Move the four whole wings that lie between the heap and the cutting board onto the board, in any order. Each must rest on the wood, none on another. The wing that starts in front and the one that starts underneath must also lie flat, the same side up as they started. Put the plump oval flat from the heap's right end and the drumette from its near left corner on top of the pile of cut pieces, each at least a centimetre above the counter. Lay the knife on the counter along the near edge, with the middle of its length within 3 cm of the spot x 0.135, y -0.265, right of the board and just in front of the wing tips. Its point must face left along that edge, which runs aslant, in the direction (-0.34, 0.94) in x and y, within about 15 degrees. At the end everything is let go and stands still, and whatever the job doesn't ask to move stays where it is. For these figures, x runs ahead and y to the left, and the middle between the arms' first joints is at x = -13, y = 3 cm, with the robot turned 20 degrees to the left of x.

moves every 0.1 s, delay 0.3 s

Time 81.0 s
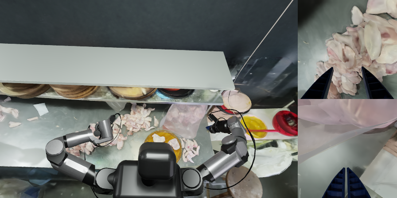C557 R628811383468588535579504561003e619714312 L425787368470587539582544464051e394708308

R500501508500502501500
R500502507501503501500
R500502506
R500501506500502501500
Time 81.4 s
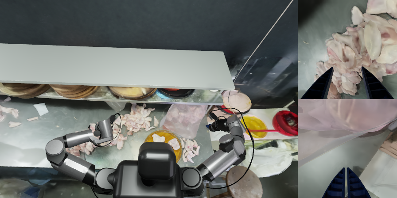C557 R629811387468588536581505558003e617716314 L425787368470587539582544464051e394708308

R499500506
R500501504
R500501504500501501500
R500501504
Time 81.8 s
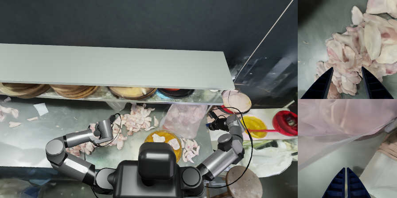C557 R629812389469587538583506556003e617719316 L425787368470587539582544464051e394708308

R500501504500502500500
R500501504
R500500504500501501500
R500500504
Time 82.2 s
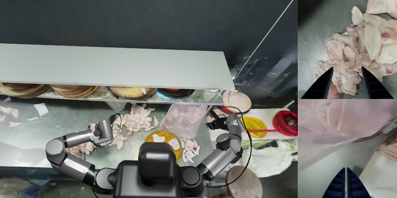C557 R629812391469587538584506554003e616721317 L425787368470587539582544464051e394708308

R500501504500501500500
R499501504501501500500
R499501504501501501500
R499500504
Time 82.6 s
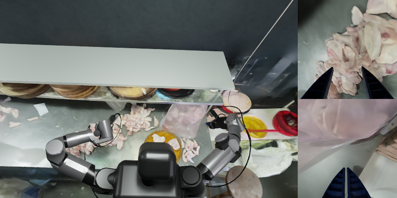C557 R630812392469587539585507553003e615722318 L425787368470587539582544464051e394708308

R500501503500501500500
hold
hold
hold
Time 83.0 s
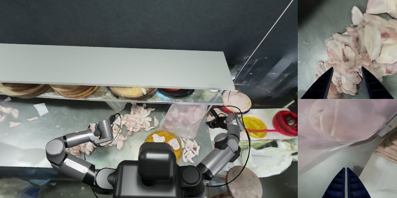C557 R630812394469586540585507552003e614724319 L425787368470587539582544464051e394708308

hold
R497501502
R494502503
R491503504
R492502504
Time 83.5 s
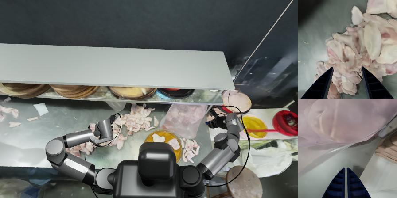C557 R629812394469586540585507551003e614724319 L425787368470587539582544464051e394708308

R491503504
R490503504
R489503503
R491503503
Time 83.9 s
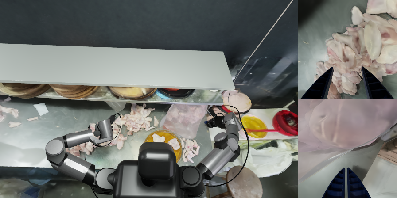C557 R627813396469586540586507551003e614722319 L425787368470587539582544464051e394708308

R492502501
R492501499
R493500498
R495500498
